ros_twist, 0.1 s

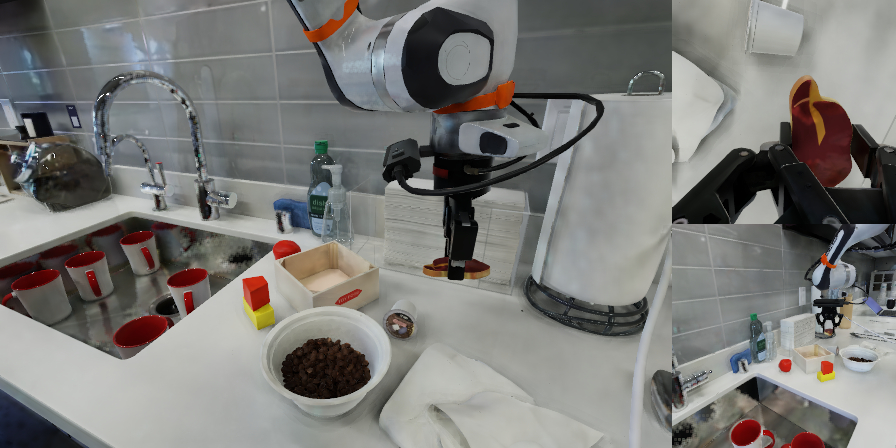R 508 -303 98, 0 -3 -100, 96 27 -1, 46. Camera 54 -351 353, 81 43 -40, 46 -89 -3

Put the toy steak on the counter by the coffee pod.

twist: {linear: {x: 0.012, y: -0.076, z: -0.110}, angular: {x: 0.00, y: 0.01, z: -0.05}}
gripper: {position: 0.006}
